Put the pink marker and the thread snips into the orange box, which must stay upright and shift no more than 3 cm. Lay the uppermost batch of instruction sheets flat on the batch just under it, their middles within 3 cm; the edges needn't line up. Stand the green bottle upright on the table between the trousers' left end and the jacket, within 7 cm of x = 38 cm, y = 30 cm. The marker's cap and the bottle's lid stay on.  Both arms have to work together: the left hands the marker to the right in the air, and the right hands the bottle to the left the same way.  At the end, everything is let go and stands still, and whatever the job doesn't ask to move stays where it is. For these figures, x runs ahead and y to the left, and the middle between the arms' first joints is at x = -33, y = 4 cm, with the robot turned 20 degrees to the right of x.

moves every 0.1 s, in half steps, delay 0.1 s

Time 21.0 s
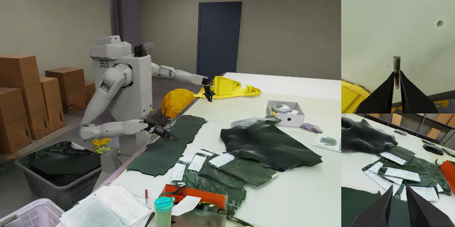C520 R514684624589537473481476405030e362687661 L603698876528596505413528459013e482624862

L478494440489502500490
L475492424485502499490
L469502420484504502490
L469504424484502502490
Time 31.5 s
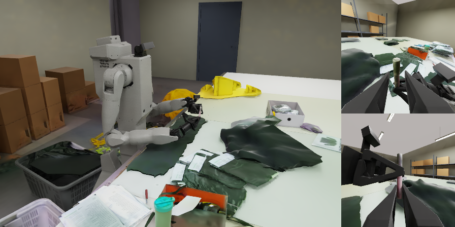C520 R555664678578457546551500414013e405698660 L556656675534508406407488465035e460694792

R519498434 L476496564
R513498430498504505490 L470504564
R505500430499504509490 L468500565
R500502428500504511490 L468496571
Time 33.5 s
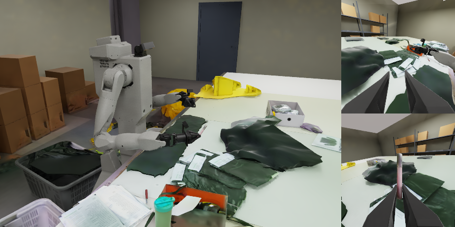C520 R548668606597499525525512404013e396691629 L545654706534508406407488465035e442687814

R486504426499508515490
R486506426497508516490
R486500426496508514490
R488498424496508514490
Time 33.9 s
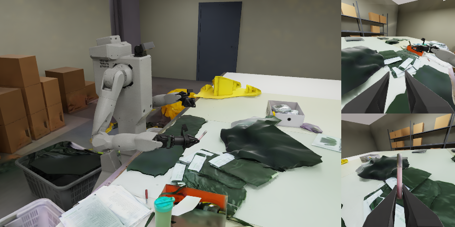C520 R545670592598509520518514403013e395689623 L545654706534508406407488465035e442687814

R487500422497508516490
R488500424497508516490
R488500424496508514490
R488498424496508514490
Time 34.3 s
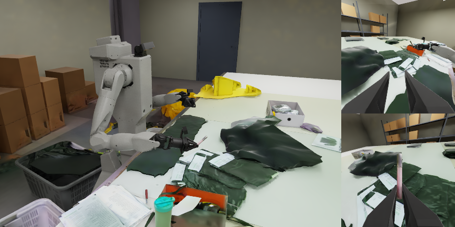C520 R542671577597520514512514402013e395685616 L545654706534508406407488465035e442687814

R488500424498508513490
R488498424498508513490
R488498424497508516490
R488498424497506516490
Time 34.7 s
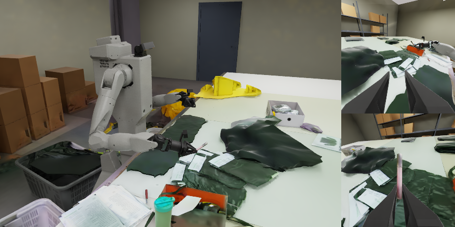C520 R540672562595530508504514401013e395681609 L545654706534508406407488465035e442687814

R487494422496506514490
R486494418496508514490
R486496420496508514490
R487498422496508514490
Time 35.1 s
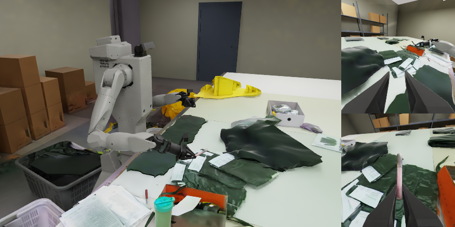C520 R537673548591540504498513401013e396675600 L545654706534508406407488465035e442687814

R487498422496508514490e501456449
R487498422497508516490e500452447
R484496421495508517490
R486494420496508514490
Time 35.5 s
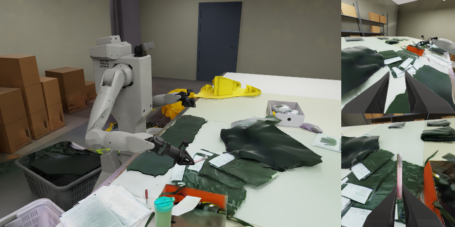C520 R534674533587550498491511401013e397668592 L545654706534508406407488465035e442687814

R488496424496508514490
R487498422497508516490
R487494422497508516490e511446454
R486492418496510514490e510442452
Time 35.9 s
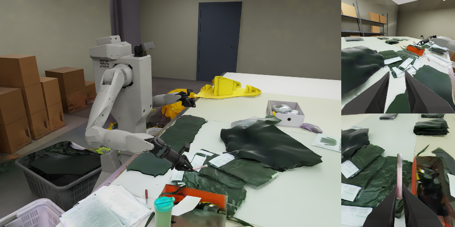C520 R531675519581559493485508401013e400661585 L545654706534508406407488465035e442687814

R485488416496510514490
R484490414496510514490
R492486448496506508490
R493488456496504508490
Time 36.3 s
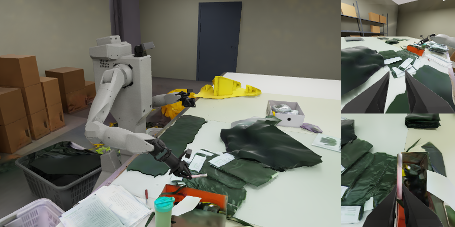C520 R528675504574566487478505402013e403652577 L545654706534508406407488465035e442687814

R494498460499504509490e513464476
R491498450499506509490e515460476
R493482462
R494480466497502503490
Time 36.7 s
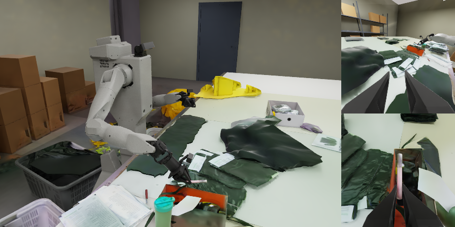C520 R527677498569571485476503403013e405647574 L545654706534508406407488465035e442687814

R497492473498502505490
R498494475
R496494478499502503490
R497496480e504478488
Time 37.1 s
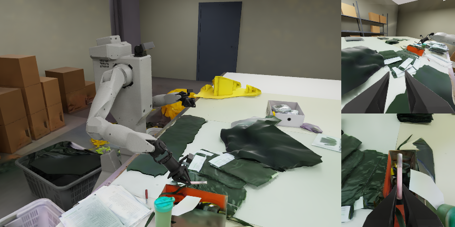C520 R526676493567572483474502403013e407644572 L545654706534508406407488465035e442687814

R498494482499502503490e504476488
R496488478
R496488476499504503490
R498490484
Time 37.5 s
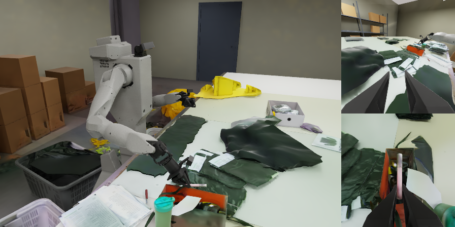C520 R526676490566574483473501404013e408642571 L545654706534508406407488465035e442687814

R502492495
hold
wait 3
R505522509501498504490
R508544516503498508490
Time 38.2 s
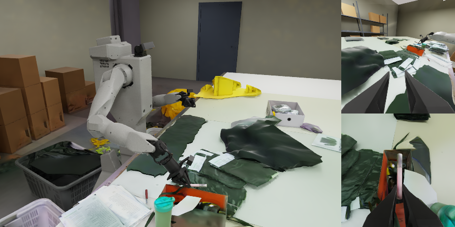C520 R526676489565574482473500404013e409641571 L545654706534508406407488465035e442687814

R514564522503498509490
R520572527504498511490
R530572523503498509490
R531558516504498505490
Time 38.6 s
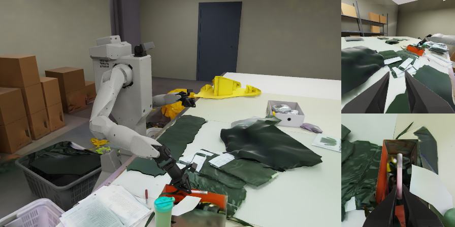C520 R527688492559579484474500403013e413643572 L545654706534508406407488465035e442687814

R527536510
R526524501
R524522496e528496501
R523518494e528494501
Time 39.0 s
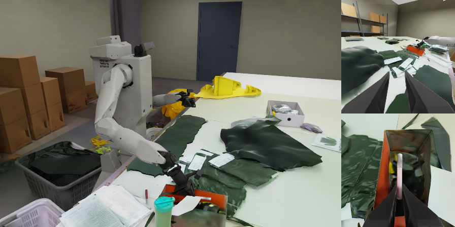C520 R532697494557581486475501403013e419646574 L545654706534508406407488465035e442687814

R520512497
R513500495
R508504499
R504512501
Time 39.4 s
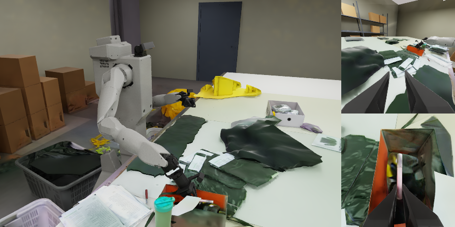C520 R534698493558580485474501403013e423645574 L545654706534508406407488465035e442687814

R503518503
R504520505
R506518504
R503514503
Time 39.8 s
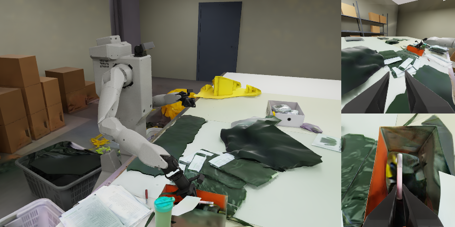C520 R534701493558580485474501403013e424646574 L545654706534508406407488465035e442687814

R503506503
R505500502
hold
hold
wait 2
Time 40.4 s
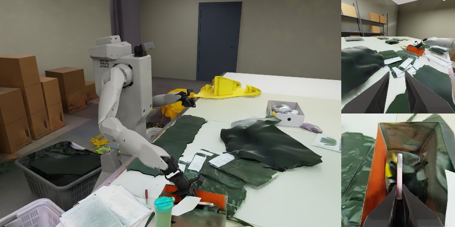C520 R535702493558580485474501403013e424646575 L545654706534508406407488465035e442687814

hold
R500500500498500501514
R500500500498500501513
R497502499501500502512
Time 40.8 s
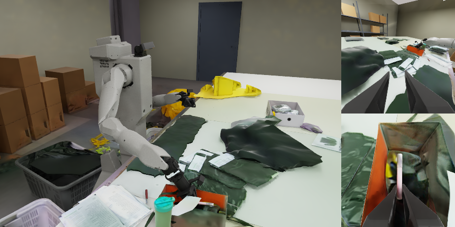C520 R535702493558580485474500403018e425646575 L545654706534508406407488465035e442687814

hold
hold
hold
hold
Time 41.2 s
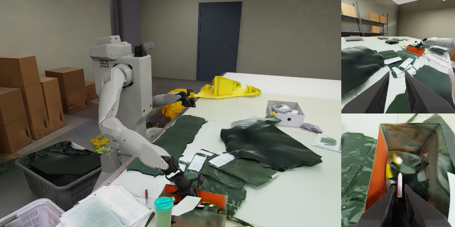C520 R535702493558580485475500403024e424646575 L545654706534508406407488465035e442687814

R490478501499500496500
R480454505497500492500
R463428509497500486500
R443412501493504486500
R434420511493506486500e379482488
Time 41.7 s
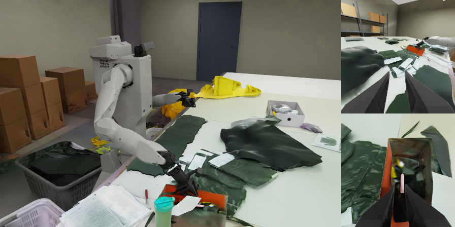C520 R533692495564575484475501403024e416646574 L545654706534508406407488465035e442687814

R429430527492508484500e370486498
R421442541491512482500e357496511
R412450551490516478500e348508527
R399460562489522474500e336526546
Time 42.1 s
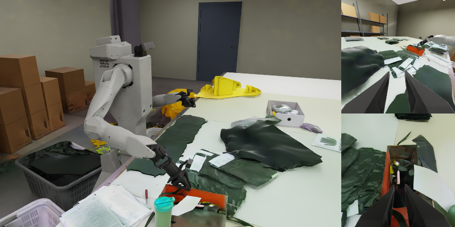C520 R526683495568570479470500404024e402645573 L545654706534508406407488465035e442687814

R388466572485528471500e326546566
R373470579484534467500e320562590
R361472588483540466500e315580613
R370482582485536469500e333572604
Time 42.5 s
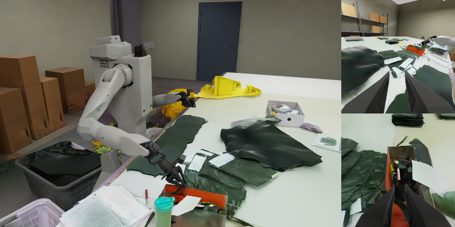C520 R520680499571564472465498406024e392648576 L545654706534508406407488465035e442687814

R379486571489532474500e350558592
R364490572489536474500e349568611
R354488573485542471500e349578630
R372490563487536477500e371566614
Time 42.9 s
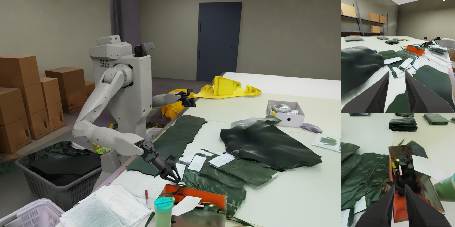C520 R513679505574557464458498409024e381654583 L545654706534508406407488465035e442687814

R366506571490540478500e379574630
R364516576493542481500e387578642
R371530580497542484500e406580646
R383544582500542489500e425578646
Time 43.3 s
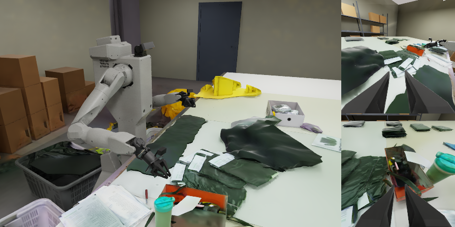C520 R500678512572548450444498417024e370663597 L545654706534508406407488465035e442687814

R399554579505540496500e448570635
R415558577509538501500e468564624
R430560572512536504500e482556610
R443560567512532504500e494548596
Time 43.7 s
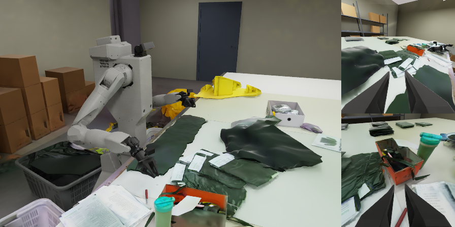C520 R484686523559548435426500433024e362674616 L545654706534508406407488465035e442687814

R456556560512526504500
R463554556512524504500
R461548552512524504500
R465546551512522504500
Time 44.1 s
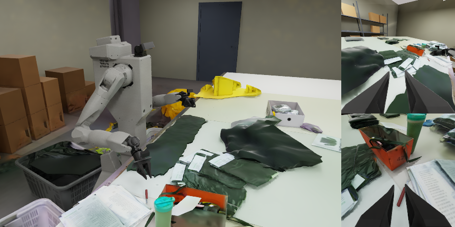C520 R474696533543554428414501449024e362681632 L545654706534508406407488465035e442687814

R479534537510514503500
R485526529507512502500
R485522522505512502500e507512531
R485520522504512501500
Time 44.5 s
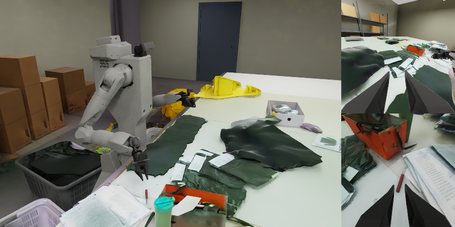C520 R469703540533559427409501459024e363685642 L545654705534508406407488465035e442687814

R487520522504510501500
R492516520504506501500
R495512515503504501500
R493510511503504501500e518514532
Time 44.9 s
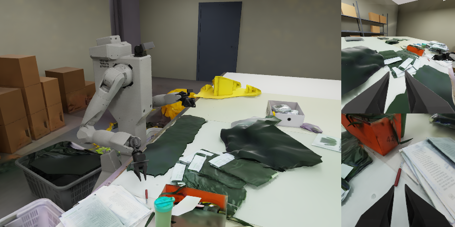C520 R467706544528561426406500465024e365687647 L545654705534508406407488465035e442687814

R494510513503506501500e522516539
R495514515504506499500
R494510513502504499500
R494506508503504501500
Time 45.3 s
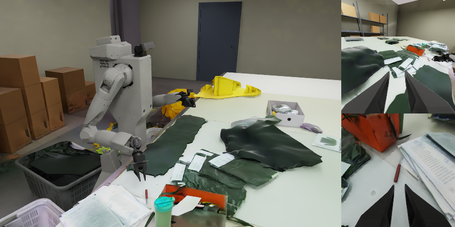C520 R466708546526563427405501468024e368689653 L545654705534508406407488465035e442687814

R497502503e516508520
Re514508516
hold
hold
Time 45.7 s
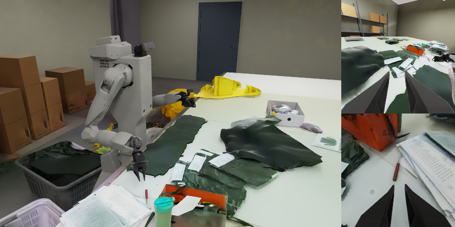C520 R465709547524563426405500469024e369690655 L545654705534508406407488465035e442687814

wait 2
R510510481
R522518460
R531522444
R531516444
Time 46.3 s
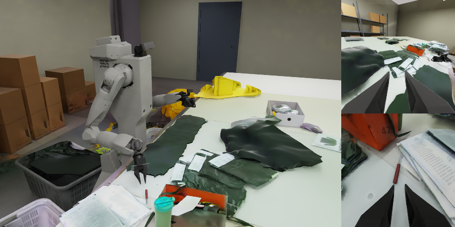C520 R467712543524564427405500469024e372691652 L545654705534508406407488465035e442687814

R524510455e536508475
R518514468e529508485
R515518476
R510518481
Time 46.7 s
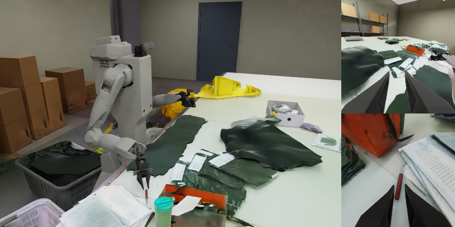C520 R471714535524564427405501469024e378692646 L545654705534508406407488465035e442687814

R507514483
R508512487
R509512488
R507510491
